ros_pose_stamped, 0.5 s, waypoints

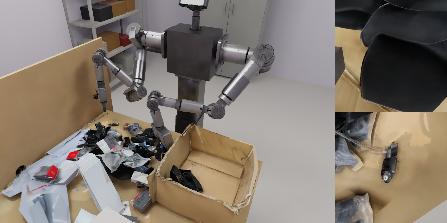R 383 -413 160, 4 -1 -100, -68 -73 -2, 80. L 458 66 62, -7 22 -97, -57 -81 -14, 56. Camera 1281 507 957, -73 -39 -56, -47 88 0
right_pose: {position: {x: 0.3832, y: -0.4132, z: 0.1604}, orientation: {x: -0.930, y: 0.367, z: -0.023, w: 0.001}}
right_gripper: {position: 0.0800}
left_pose: {position: {x: 0.4580, y: 0.0664, z: 0.0619}, orientation: {x: -0.949, y: 0.292, z: 0.067, w: 0.097}}
left_gripper: {position: 0.0556}

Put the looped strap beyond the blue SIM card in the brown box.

right_pose: {position: {x: 0.3843, y: -0.4137, z: 0.1624}, orientation: {x: -0.930, y: 0.367, z: -0.023, w: 0.001}}
left_pose: {position: {x: 0.4701, y: 0.0745, z: 0.2254}, orientation: {x: -0.886, y: 0.461, z: 0.034, w: -0.036}}
left_gripper: {position: 0.0515}
